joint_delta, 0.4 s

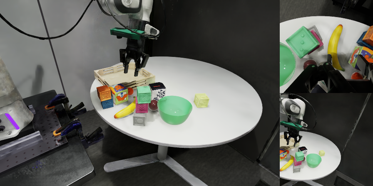R joints -1 13 -8 -125 -7 122 -25, 478 -101 200, -27 -10 -96, -37 93 0, 52. Camera 119 -682 521, 49 69 -53, 82 -57 0

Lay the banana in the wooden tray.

R504633511539460583432501
